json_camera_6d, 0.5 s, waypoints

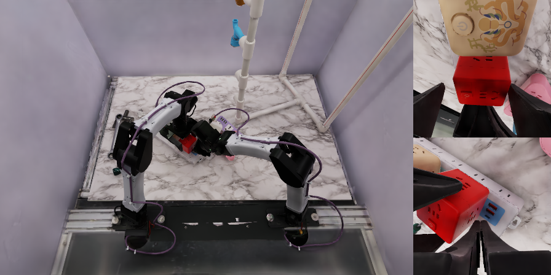R -50 51 1000, -38 -3 93, 83 43 35, 0. L -88 17 991, -8 51 86, 59 -67 45, 83. Camera 952, 0 -50 -87
{"right": {"position": [-0.050, 0.051, 1.000], "rotation": [0.406, -0.903, 0.141, 0.832, 0.429, 0.352], "gripper": 0.000}, "left": {"position": [-0.088, 0.017, 0.991], "rotation": [-0.800, -0.545, 0.250, 0.595, -0.665, 0.452], "gripper": 0.083}}

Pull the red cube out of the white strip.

{"right": {"position": [-0.030, 0.081, 1.024], "rotation": [0.378, -0.912, 0.157, 0.873, 0.408, 0.267], "gripper": 0.000}, "left": {"position": [-0.088, 0.024, 1.015], "rotation": [-0.797, -0.554, 0.243, 0.602, -0.686, 0.409], "gripper": 0.030}}
